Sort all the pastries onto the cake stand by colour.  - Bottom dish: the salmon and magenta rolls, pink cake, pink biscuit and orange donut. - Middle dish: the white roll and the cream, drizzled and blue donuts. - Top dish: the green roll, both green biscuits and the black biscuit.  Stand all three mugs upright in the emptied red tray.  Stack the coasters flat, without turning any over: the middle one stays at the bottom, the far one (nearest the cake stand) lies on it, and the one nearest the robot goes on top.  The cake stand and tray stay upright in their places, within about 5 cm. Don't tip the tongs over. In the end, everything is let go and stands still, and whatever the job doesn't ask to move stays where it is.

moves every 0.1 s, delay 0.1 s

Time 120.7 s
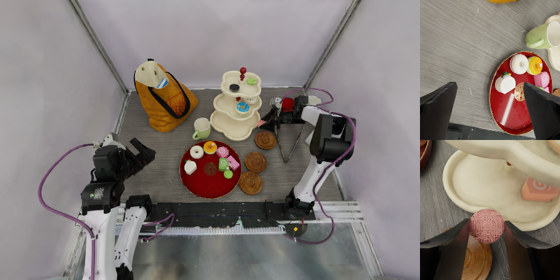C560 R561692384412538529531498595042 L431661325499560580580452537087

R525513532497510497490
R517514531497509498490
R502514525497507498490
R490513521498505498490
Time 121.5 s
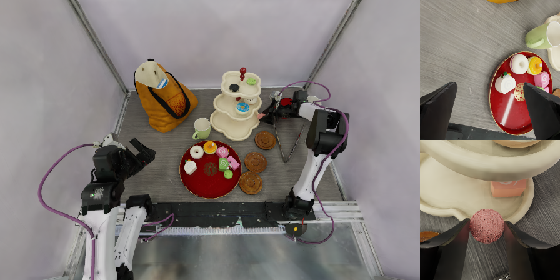C560 R562696398415539536539499592042 L431661325499560580580452537087

R490518508497504498490
R493520506497504498490
R494521504497504498490
R494521503497503498490
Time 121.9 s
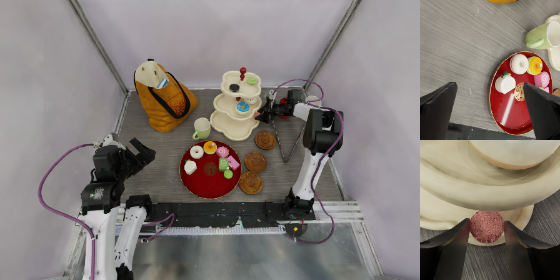C560 R558697401416539537539498592042 L431661325499560580580452537087

R494520501497503498490
R496521499497503499490
R497521499497503499490
R498523499497503499490
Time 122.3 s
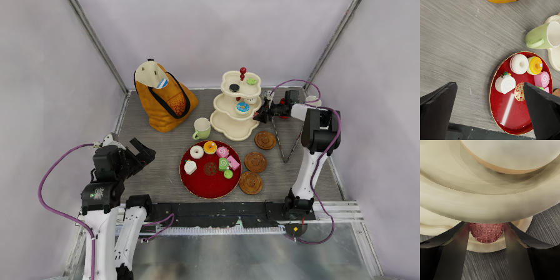C560 R556699403416539537540498592042 L431661325499560580580452537087

R497524499497503498490
R497521498497502498490
R498518497497502498490
R499515497497502498490
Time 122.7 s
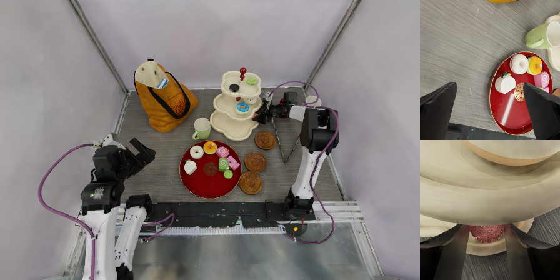C560 R556702403416539537540498592042 L431661325499560580580452537087

R500514497497503498490
R500513497497503498490
R500513497497502498490
R499512497497502499490
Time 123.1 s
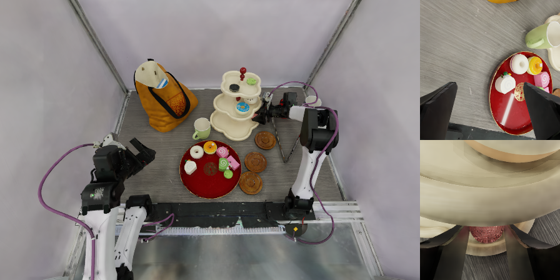C560 R556703403416539538541499591042 L431661325499560580580452537087

R499508498
R500505498
hold
hold
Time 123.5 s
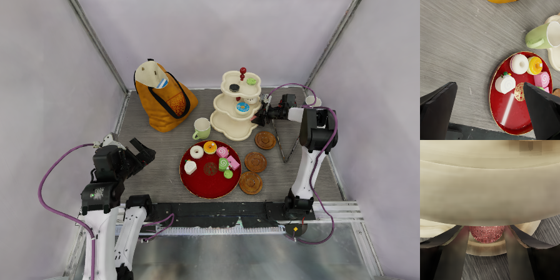C560 R555706402417541538542501591042 L431661325499560580580452537087

hold
hold
hold
R500499500500500500514
R500499500500500500514
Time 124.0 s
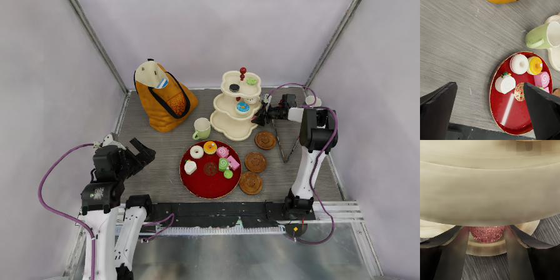C560 R555706402417541538542500591042 L431661325499560580580452537087

R500499500500500500513
hold
hold
hold
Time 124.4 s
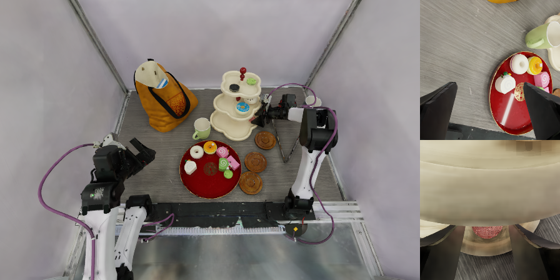C560 R555706402417541538542500591055 L431661325499560580580452537087

hold
R503493498
R506487497
R512479494
R517470492
R526459491503499500500
R533450489504499500500
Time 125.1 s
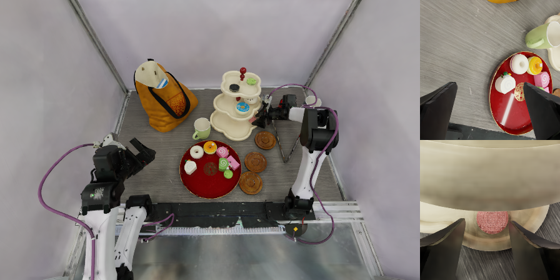C560 R557705400417543536542505591055 L431661325499560580580452537087

R529447483505501499500
R521448475505503498500
R502457465503507497500
R491470458501511495500
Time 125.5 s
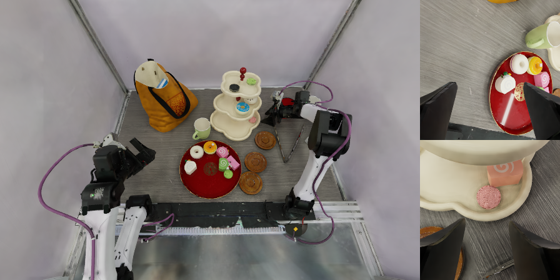C560 R566695395420544541547502588055 L431661325499560580580452537087

R482484459498515494500
R479489467499517492500
R478490474499519492500
R480491477500521492500
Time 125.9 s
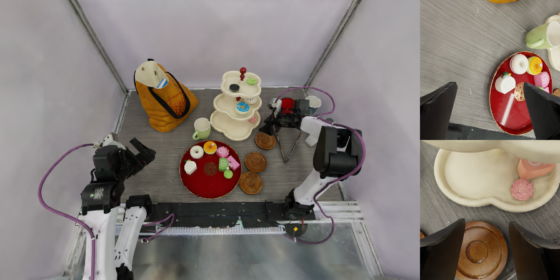C560 R559691379427550546555504583055 L431661325499560580580452537087

R481491478499523493500
R482492478499524493500
R483493478499524494500
R484493478498525494500
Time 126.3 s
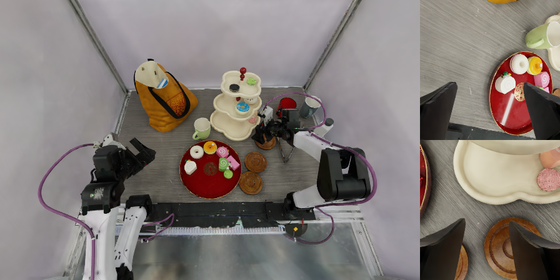C560 R550691367439558553567503574055 L431661325499560580580452537087

R484495476497526495500
R484495476497526495500
R494497485498521496500
R496499483496522496500
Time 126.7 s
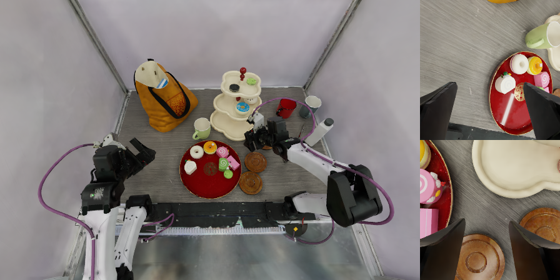C560 R540690357450563559577501563055 L431661325499560580580452537087

R495501480495523496500
R489502471494525495500
R483501466494524496500
R497500480496522496500
